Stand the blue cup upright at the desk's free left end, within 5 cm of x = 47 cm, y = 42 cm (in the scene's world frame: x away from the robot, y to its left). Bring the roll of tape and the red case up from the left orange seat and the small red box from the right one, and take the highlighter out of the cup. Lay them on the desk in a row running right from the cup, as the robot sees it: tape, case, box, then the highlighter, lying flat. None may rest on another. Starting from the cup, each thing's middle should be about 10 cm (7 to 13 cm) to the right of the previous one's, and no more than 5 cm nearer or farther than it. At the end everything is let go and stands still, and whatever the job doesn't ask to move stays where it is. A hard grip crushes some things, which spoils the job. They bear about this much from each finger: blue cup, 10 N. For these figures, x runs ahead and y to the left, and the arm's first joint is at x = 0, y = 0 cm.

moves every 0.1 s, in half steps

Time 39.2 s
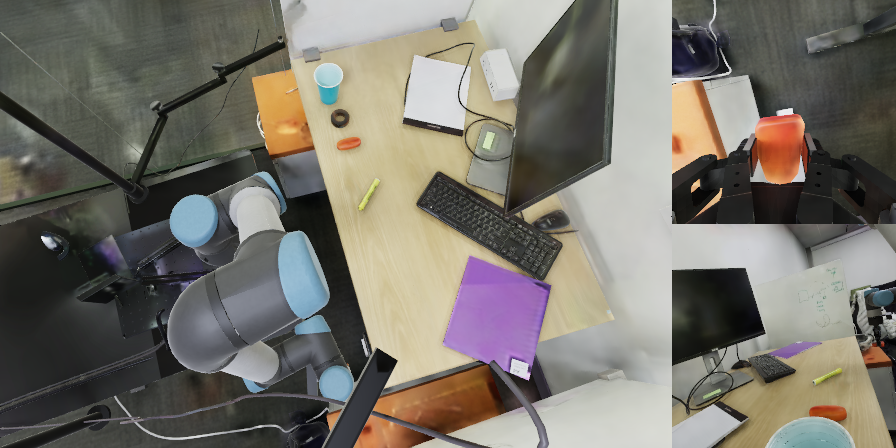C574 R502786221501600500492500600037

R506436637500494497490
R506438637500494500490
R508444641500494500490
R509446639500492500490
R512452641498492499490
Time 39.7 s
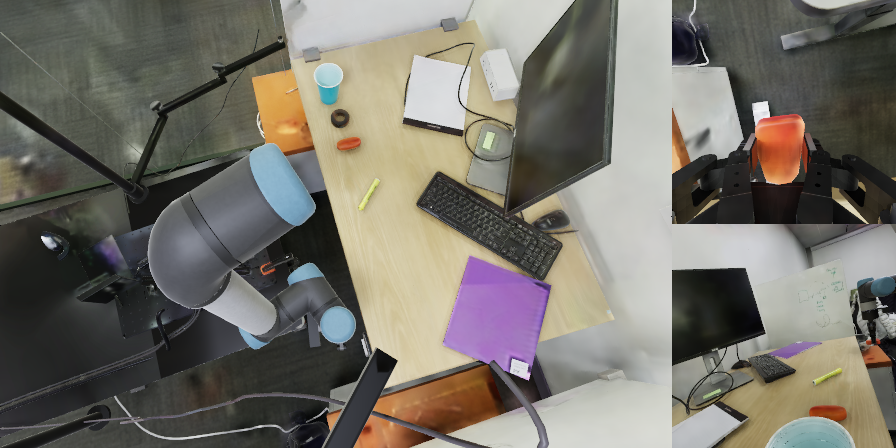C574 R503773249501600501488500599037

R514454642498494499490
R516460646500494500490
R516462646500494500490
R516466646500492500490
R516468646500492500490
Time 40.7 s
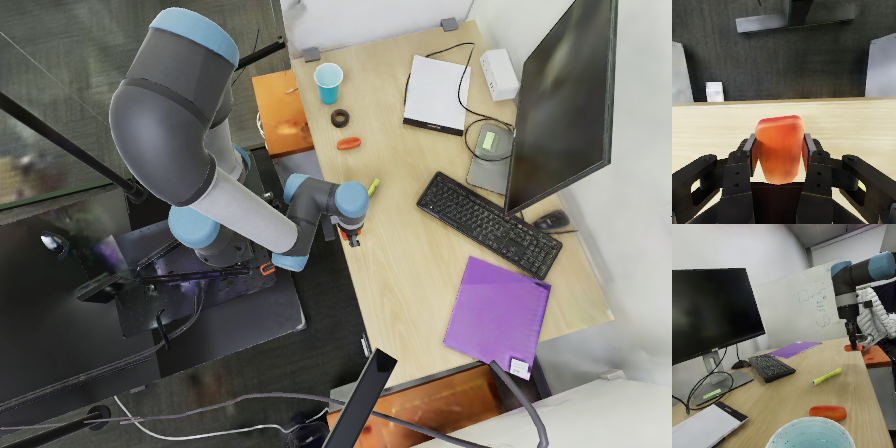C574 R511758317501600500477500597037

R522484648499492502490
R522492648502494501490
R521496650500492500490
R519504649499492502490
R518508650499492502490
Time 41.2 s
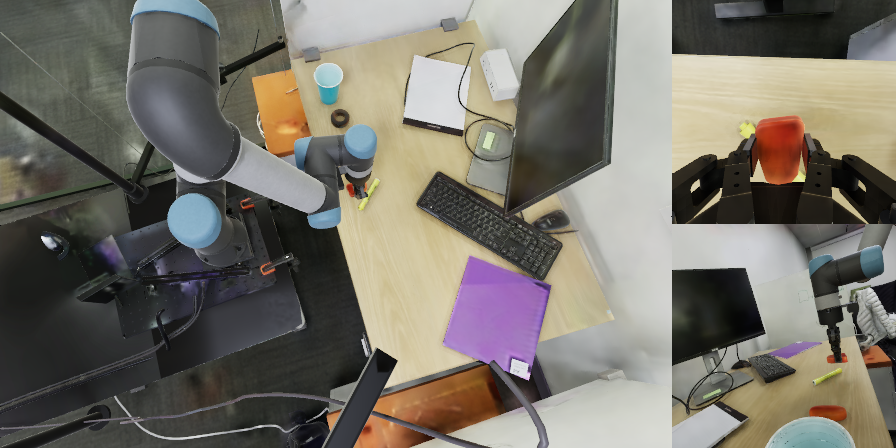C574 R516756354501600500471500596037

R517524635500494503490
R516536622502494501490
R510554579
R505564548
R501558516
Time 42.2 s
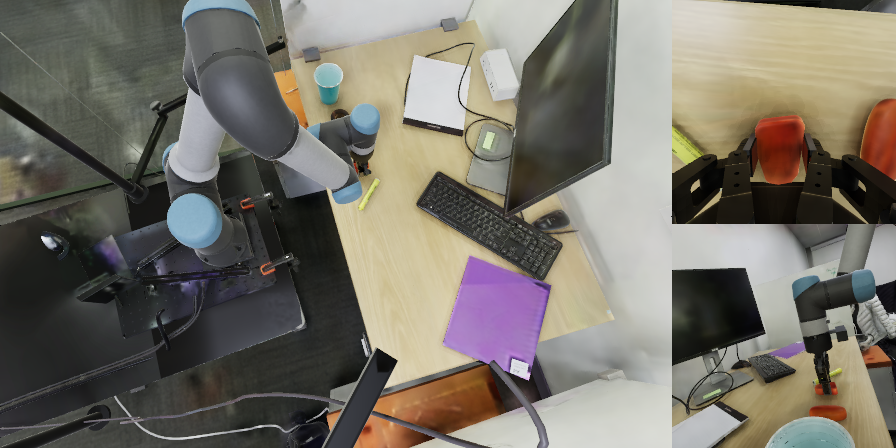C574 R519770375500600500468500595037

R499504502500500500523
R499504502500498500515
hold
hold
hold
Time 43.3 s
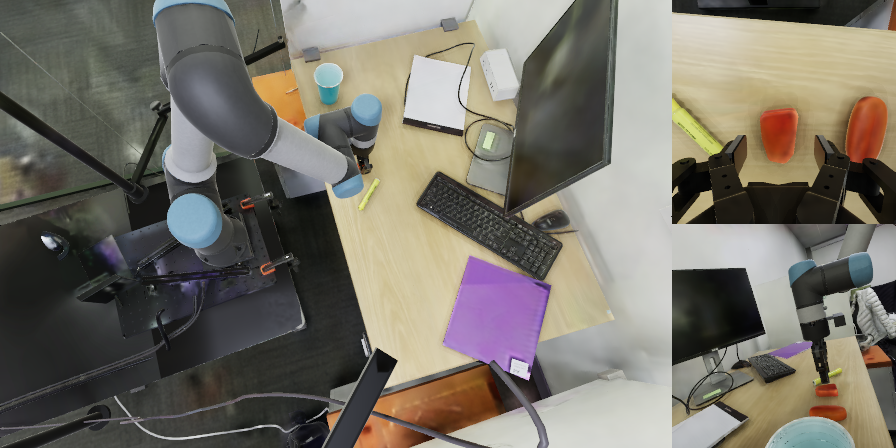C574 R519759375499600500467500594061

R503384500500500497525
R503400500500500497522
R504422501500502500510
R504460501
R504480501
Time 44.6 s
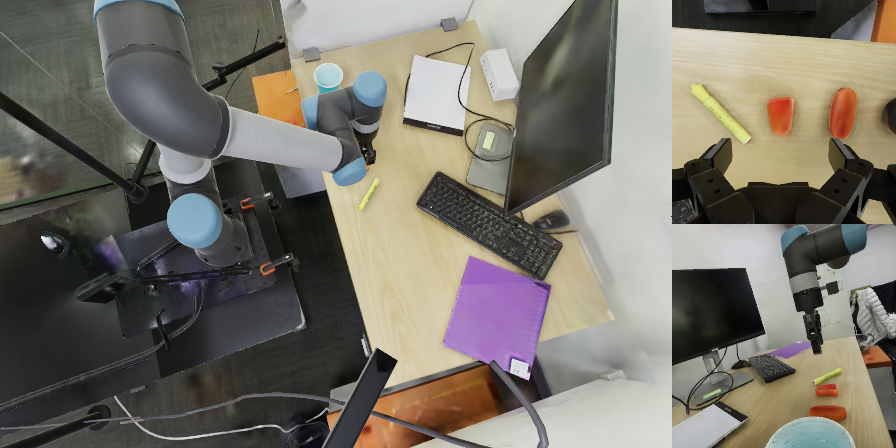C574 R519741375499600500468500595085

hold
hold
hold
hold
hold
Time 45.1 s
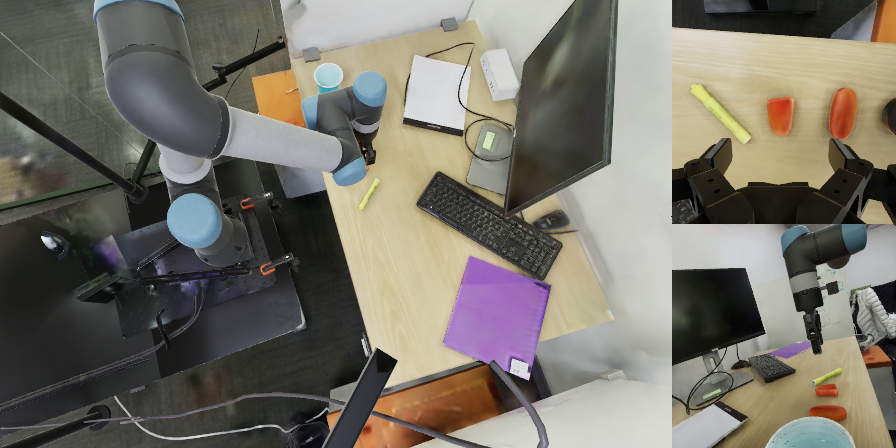C574 R519741375499600500468500595085

hold
hold
hold
hold
hold
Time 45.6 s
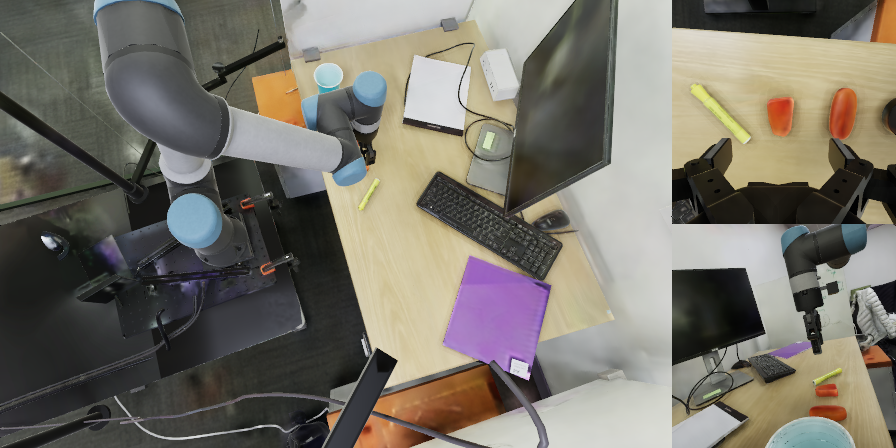C574 R519741375499600500468500595085

done
